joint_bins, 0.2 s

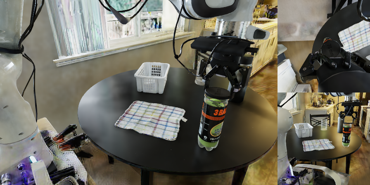R joints -21 20 -15 -100 4 117 -36, 518 -373 230, -5 -2 -100, 1 100 -2, 79. Camera 2 -569 490, 59 67 -45, 74 -67 -2

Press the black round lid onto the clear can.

129 127 128 127 127 129 129 113
